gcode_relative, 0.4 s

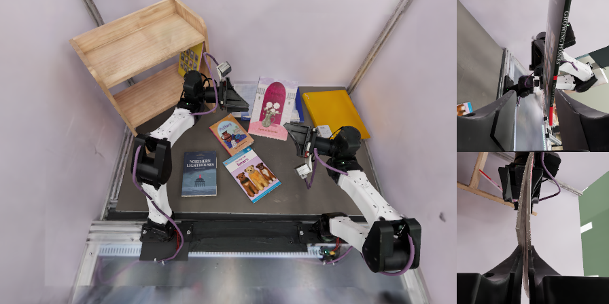R 286 -132 311, 25 97 2, -45 10 89, 5. L 375 4 317, -5 -100 2, -41 4 91, 41. Camera -153 45 938, 48 2 -88, 1 -100 -2

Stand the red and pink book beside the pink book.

T1 G91 G1 X-0.4 Y0.0 Z0.3 A0.0 B0.0 C0.0 S0.0
T2 G91 G1 X0.0 Y0.0 Z0.0 A0.0 B0.0 C0.0 S42.4
